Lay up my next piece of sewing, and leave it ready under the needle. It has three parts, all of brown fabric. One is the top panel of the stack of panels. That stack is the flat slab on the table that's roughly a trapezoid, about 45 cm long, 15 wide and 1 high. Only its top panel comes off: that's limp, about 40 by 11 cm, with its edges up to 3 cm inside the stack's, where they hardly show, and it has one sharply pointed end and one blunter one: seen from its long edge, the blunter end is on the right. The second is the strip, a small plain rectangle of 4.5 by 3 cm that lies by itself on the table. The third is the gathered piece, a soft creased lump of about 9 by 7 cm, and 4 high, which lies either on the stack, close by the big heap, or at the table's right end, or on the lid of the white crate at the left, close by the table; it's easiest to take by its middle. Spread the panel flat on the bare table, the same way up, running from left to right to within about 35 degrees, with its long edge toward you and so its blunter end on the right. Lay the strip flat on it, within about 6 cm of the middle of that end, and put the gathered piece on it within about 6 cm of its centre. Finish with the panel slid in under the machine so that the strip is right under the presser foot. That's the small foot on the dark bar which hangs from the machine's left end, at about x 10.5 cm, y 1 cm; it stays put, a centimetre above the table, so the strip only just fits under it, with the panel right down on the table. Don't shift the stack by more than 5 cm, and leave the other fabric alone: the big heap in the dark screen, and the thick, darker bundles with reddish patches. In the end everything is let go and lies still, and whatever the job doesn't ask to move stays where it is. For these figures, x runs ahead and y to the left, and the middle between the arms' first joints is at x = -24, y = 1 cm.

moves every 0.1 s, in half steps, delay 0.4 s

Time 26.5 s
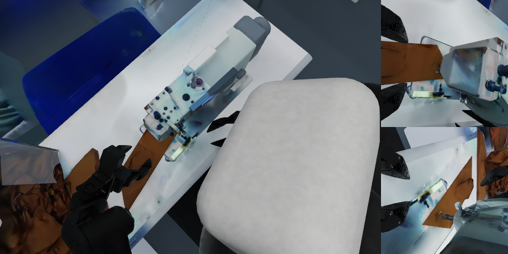C578 R517706281422557475469500595040e640628270 L459695267534577554585500447071e474648157

hold
hold
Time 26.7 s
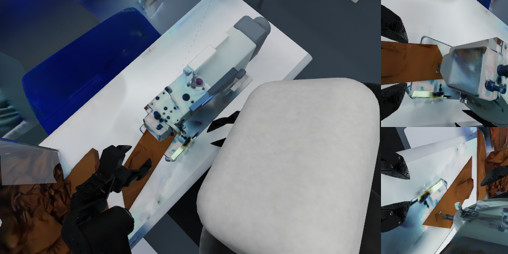C578 R517706281422557475469500595040e640628270 L459694267534577554585500447071e474648157

hold
hold
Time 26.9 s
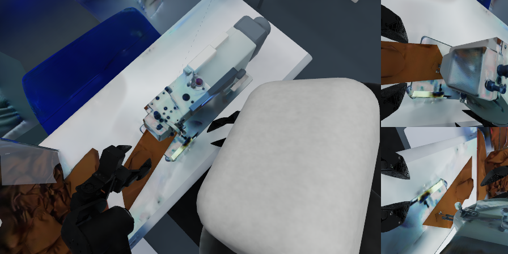C578 R517706281422557475469500595040e640628270 L459694267534577554585500447071e474648157

hold
hold
